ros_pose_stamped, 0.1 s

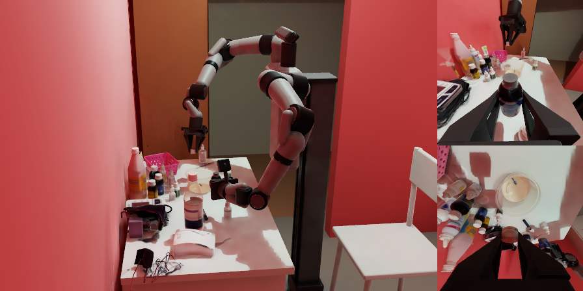R 362 -5 177, 12 34 -93, -92 38 2, 27. L 289 230 133, 27 -95 -15, -96 -28 0, 38. Camera 425 1803 857, -9 -94 -34, -100 9 0
right_pose: {position: {x: 0.3622, y: -0.0055, z: 0.1768}, orientation: {x: -0.544, y: 0.819, z: 0.109, w: 0.147}}
right_gripper: {position: 0.0269}
left_pose: {position: {x: 0.2893, y: 0.2296, z: 0.1326}, orientation: {x: 0.607, y: -0.456, z: 0.521, w: 0.391}}
left_gripper: {position: 0.0382}

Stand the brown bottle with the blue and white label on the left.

right_pose: {position: {x: 0.3865, y: -0.0355, z: 0.1653}, orientation: {x: -0.491, y: 0.852, z: 0.099, w: 0.151}}
right_gripper: {position: 0.0160}
left_pose: {position: {x: 0.2931, y: 0.2670, z: 0.1289}, orientation: {x: 0.622, y: -0.435, z: 0.533, w: 0.373}}
left_gripper: {position: 0.0216}
